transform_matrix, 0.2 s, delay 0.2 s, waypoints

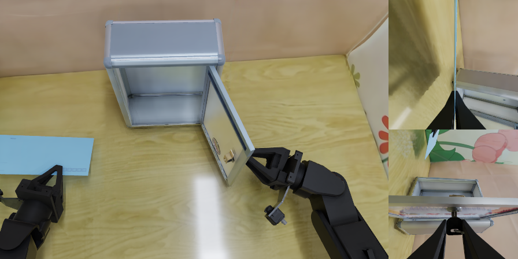R 492 -250 149, 42 90 7, -7 -5 100, 20. L 496 142 83, 90 -20 -38, 36 -14 92, 1. Camera 308 -105 764, 37 -6 -93, -6 -100 5
right matrix: -0.902 -0.074 0.424 0.492 0.428 -0.046 0.902 -0.250 -0.047 0.996 0.073 0.149; gripper: 0.020
left matrix: 0.236 0.360 0.902 0.496 0.970 -0.136 -0.200 0.142 0.051 0.923 -0.382 0.083; gripper: 0.001

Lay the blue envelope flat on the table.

right matrix: -0.903 -0.077 0.423 0.492 0.427 -0.046 0.903 -0.250 -0.050 0.996 0.074 0.149; gripper: 0.018
left matrix: 0.211 0.388 0.897 0.546 0.977 -0.102 -0.186 0.154 0.020 0.916 -0.401 0.045; gripper: 0.000
